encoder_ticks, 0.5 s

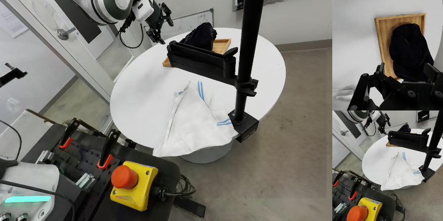R joints 6 44 -12 -108 12 175 96, 713 -91 183, 39 -13 -91, 87 -27 41, 83. Camera 132 -423 451, 47 47 -74, 37 -87 -32
2115,2552,1915,816,2182,4043,3135,83

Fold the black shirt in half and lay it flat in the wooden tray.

2115,2551,1914,813,2182,4043,3135,83
